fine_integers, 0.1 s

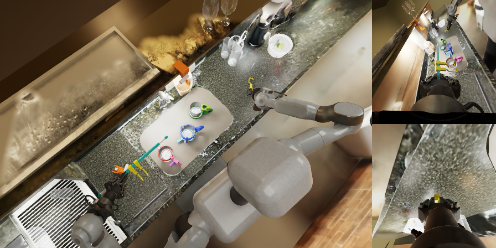R 352 -578 17, 42 -42 -81, 70 71 0, 22. L 350 309 290, 43 -62 -66, -86 -7 -50, 12. Camera 132 133 1272, 23 -18 -96, -62 -79 0
35187,-57784,1741,9686,23480,-3152,2167,35039,30922,28968,18345,-20723,12511,1181

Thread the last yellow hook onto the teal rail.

35129,-57852,1998,9705,23468,-3161,0,35063,30801,28886,18326,-20792,12610,0
